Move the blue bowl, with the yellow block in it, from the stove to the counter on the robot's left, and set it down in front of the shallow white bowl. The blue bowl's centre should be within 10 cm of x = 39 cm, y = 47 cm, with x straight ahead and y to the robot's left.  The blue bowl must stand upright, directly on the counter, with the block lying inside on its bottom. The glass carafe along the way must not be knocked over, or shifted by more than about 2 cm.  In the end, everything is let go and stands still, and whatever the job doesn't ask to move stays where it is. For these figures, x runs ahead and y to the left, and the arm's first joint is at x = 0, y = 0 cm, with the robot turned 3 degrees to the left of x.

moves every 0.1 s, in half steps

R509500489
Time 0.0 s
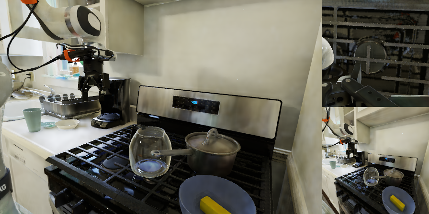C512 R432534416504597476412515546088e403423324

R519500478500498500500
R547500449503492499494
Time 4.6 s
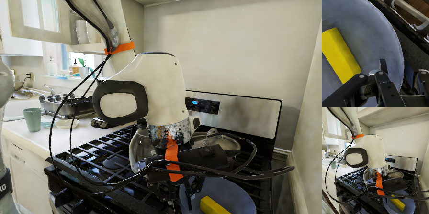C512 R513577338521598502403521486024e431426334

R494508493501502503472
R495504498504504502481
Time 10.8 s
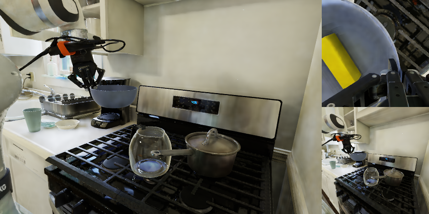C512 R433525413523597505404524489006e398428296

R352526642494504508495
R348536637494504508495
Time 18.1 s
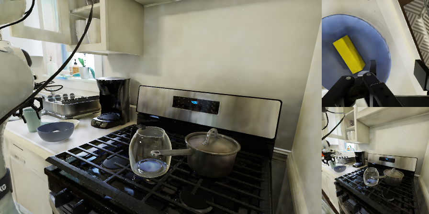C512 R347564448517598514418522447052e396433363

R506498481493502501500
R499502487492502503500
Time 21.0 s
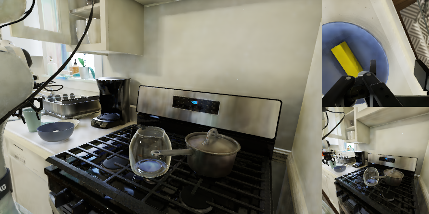C512 R347564447517598510417519448052e397433363

done
